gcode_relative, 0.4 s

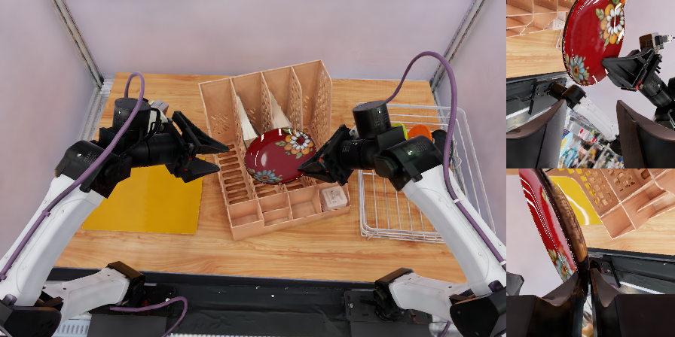R 228 -97 279, 43 58 -69, -38 -58 -72, 7. L 214 88 336, 48 -70 -53, 31 -42 85, 45. Camera -189 -7 953, 52 3 -85, 3 -100 -2

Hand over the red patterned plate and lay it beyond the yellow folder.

T1 G91 G1 X-0.2 Y5.6 Z0.1 A1.7 B0.2 C0.2 S0.0
T2 G91 G1 X0.0 Y0.0 Z0.0 A0.0 B0.0 C0.0 S44.9
